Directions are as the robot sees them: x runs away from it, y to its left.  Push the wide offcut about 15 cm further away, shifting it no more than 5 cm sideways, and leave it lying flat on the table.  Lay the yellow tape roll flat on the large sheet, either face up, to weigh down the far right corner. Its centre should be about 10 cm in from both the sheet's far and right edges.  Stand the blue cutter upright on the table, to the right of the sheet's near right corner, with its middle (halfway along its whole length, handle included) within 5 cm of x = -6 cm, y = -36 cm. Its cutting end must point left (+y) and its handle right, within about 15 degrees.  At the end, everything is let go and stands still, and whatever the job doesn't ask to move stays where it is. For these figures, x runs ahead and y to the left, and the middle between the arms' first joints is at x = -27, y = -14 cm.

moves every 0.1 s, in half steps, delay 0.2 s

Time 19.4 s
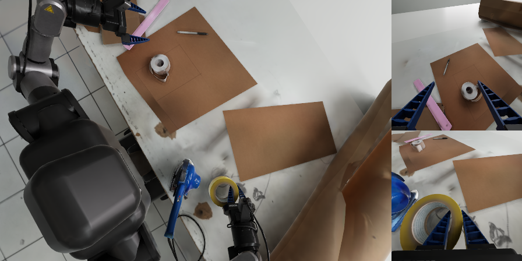C587 R543716209494567574600506503026e491668124 L456678357581557511514499401101e361671312

R537444629506502500490e570522580
R534434630504502499490e572510584
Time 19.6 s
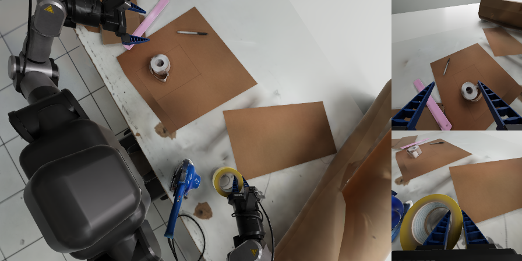C587 R547712221494566575600507501026e498671131 L456678357581557511514499401101e361671312

R527426629503502497490e569498588
R520422623504502494490e563490583
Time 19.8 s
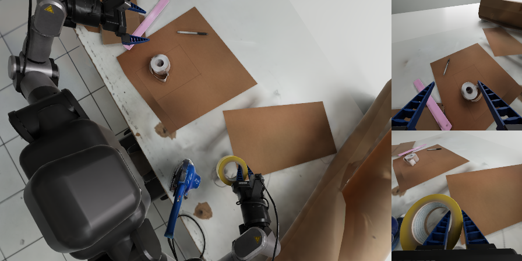C587 R551707233495566575600508499026e505672139 L456678357581557511514499401101e361671312

R514424612504502492490e555484580
R510428596502502493490e546478572
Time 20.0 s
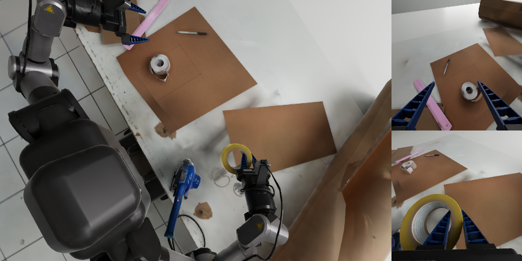C587 R553700245497565576600507498026e511672147 L456678357581557511514499401101e361671312

R505436581502500493490e538478563
R501450561502500495490e526480546
